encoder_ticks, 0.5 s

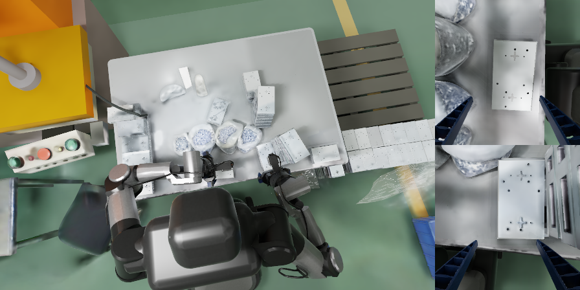R joints 40 -40 -12 -144 142 -73 97, 174 -330 53, 33 5 -94, 12 -99 -1, 91. L joints -60 27 -67 -116 -125 -83 -94, 230 -58 75, 2 -29 -96, -100 1 -2, 101. Camera 160 -79 1184, 16 -2 -99, -17 -99 -1
2501,1593,1909,407,3665,1222,3156,91,1369,2350,1283,727,628,1106,983,101

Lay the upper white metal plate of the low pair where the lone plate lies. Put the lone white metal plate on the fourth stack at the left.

2509,1559,1918,421,3670,1236,3199,90,1298,2329,1220,767,665,1154,965,101
